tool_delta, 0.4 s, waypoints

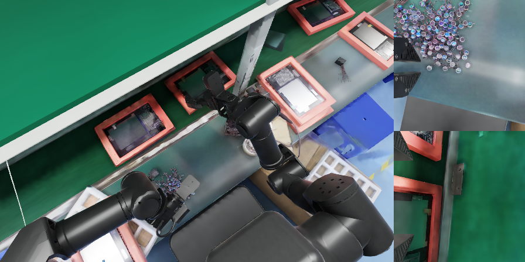R -10 787 453, -56 58 59, 73 0 68, 108. L -69 873 -19, 0 100 1, 73 0 -68, 16. Camera 924, 0 95 32, 100 0 0

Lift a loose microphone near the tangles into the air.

L508502519500500499501
